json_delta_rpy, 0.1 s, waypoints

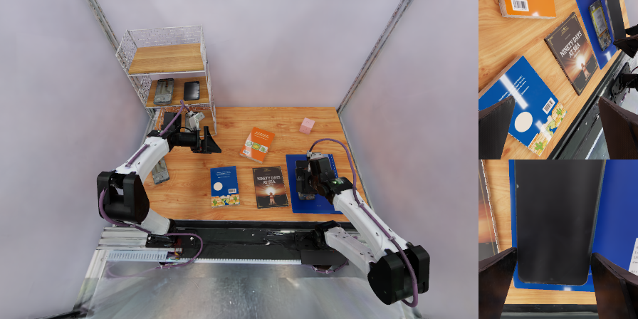R 215 -278 87, 54 -4 -84, 1 -100 5, 76. L 332 136 191, 29 -81 -50, -41 -58 70, 84. Camera -114 11 864, 51 2 -86, 2 -100 -1

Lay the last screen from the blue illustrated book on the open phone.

{"right": {"position": {"x": 0.4, "y": -5.0, "z": -17.4}, "rotation": {"roll": 0.3, "pitch": 1.1, "yaw": 1.6}, "grip": 0.72}, "left": {"position": {"x": -0.5, "y": -0.3, "z": 0.4}, "rotation": {"roll": 0.1, "pitch": 0.1, "yaw": -0.1}, "grip": 1.00}}
